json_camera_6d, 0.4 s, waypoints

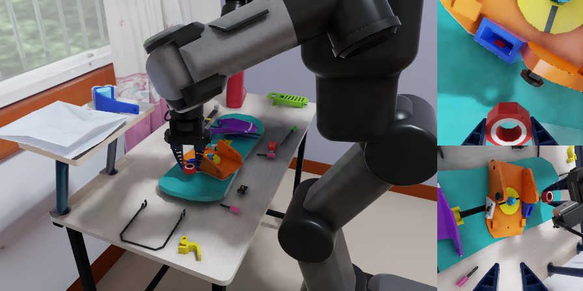R 14 -222 1130, -15 97 -18, -45 -23 -86, 17. L -79 56 980, 0 87 48, 99 5 -11, 34. Camera 601, 0 -87 -50
{"right": {"position": [0.014, -0.222, 1.130], "rotation": [0.882, 0.048, -0.469, -0.448, -0.227, -0.865], "gripper": 0.017}, "left": {"position": [-0.079, 0.056, 0.980], "rotation": [0.118, -0.482, 0.868, 0.993, 0.054, -0.106], "gripper": 0.034}}

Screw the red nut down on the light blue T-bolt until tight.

{"right": {"position": [0.014, -0.222, 1.130], "rotation": [0.882, 0.047, -0.470, -0.448, -0.227, -0.865], "gripper": 0.017}, "left": {"position": [-0.047, -0.009, 1.008], "rotation": [-0.442, -0.439, 0.782, 0.897, -0.215, 0.387], "gripper": 0.000}}
